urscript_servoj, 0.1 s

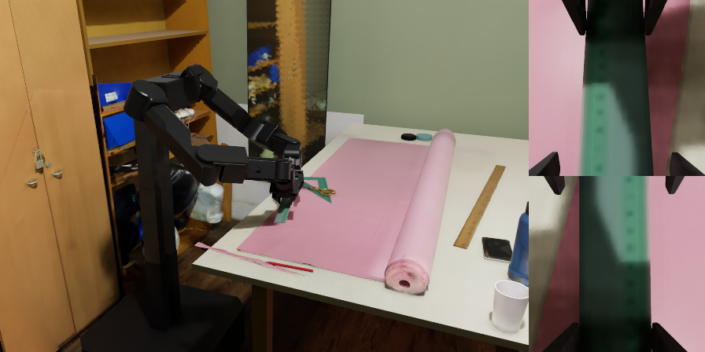R joints -62 21 73 -58 -46 63 42, 484 -47 77, -8 47 -88, 98 18 0, 40. L joints 43 -27 -53 74 45 -46 -44, 466 48 71, 13 -67 -74, -98 -18 -1, 63. Camera 996 -1663 796, -33 88 -34, 94 35 0
servoj([-1.0734, 0.3652, 1.2717, -1.0158, -0.8082, 1.1068, 0.7271]) # right
rq_move(152) # right
servoj([0.7472, -0.4632, -0.9203, 1.2912, 0.7816, -0.7964, -0.7666]) # left
rq_move(94) # left

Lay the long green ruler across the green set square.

rq_move(160) # right
servoj([0.7453, -0.4642, -0.9193, 1.2952, 0.7837, -0.7882, -0.7701]) # left
rq_move(195) # left
